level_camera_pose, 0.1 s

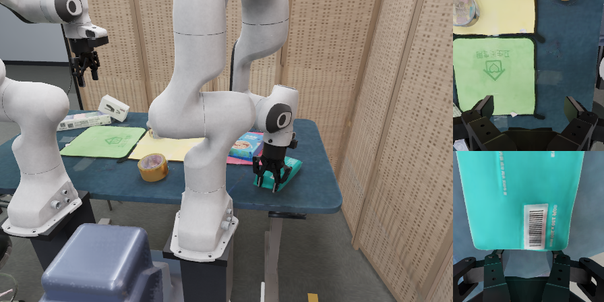R 139 606 839, -12 98 -14, 83 2 -56, 46. L -503 328 1096, -1 100 -2, -14 -2 -99, 85. Camera 636, 0 49 87, 100 0 0
R535651460488598486583502444046 L374582524499600498486498401085

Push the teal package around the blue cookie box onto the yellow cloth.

R544651470498600498586501449046
